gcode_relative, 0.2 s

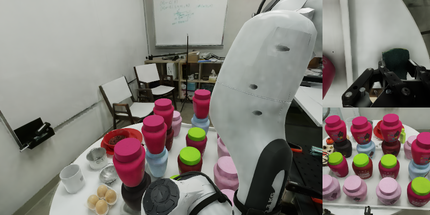R 504 309 24, -3 0 -100, -1 100 0, 41. Camera 444 474 638, 29 -84 -46, -95 -30 -6

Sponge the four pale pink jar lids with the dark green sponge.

G91 G1 X0.0 Y0.0 Z0.0 A-0.1 B0.1 C0.0 S1.3
